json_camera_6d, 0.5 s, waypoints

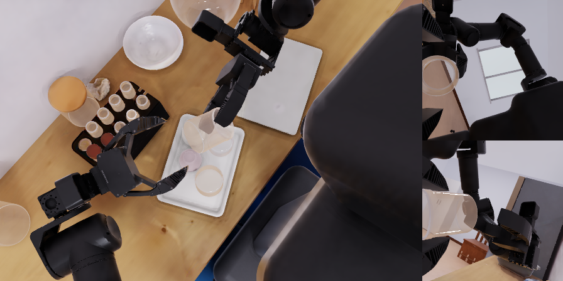R 3 -25 716, -41 84 -36, -42 18 89, 63. L -53 2 684, 90 -43 -4, 43 90 1, 85. Camera 951, 0 -25 -97
{"right": {"position": [0.003, -0.025, 0.716], "rotation": [-0.811, -0.516, -0.277, -0.416, 0.176, 0.892], "gripper": 0.063}, "left": {"position": [-0.053, 0.002, 0.684], "rotation": [-0.034, 0.032, -0.999, 0.429, 0.903, 0.015], "gripper": 0.085}}

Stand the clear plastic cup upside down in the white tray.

{"right": {"position": [0.003, -0.025, 0.716], "rotation": [-0.811, -0.515, -0.277, -0.417, 0.176, 0.892], "gripper": 0.048}, "left": {"position": [-0.015, -0.015, 0.704], "rotation": [-0.034, 0.043, -0.998, 0.427, 0.904, 0.024], "gripper": 0.082}}
